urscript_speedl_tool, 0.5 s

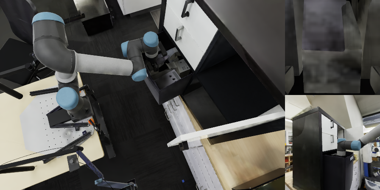R 57 1057 584, 7 100 4, 41 1 -91, 85. Camera 1231, -1 94 33, 100 1 0

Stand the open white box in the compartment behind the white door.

speedl(in_tool([0.003, -0.001, 0.035, 0.00, 0.00, 0.00]), a=5)
rq_move(1)
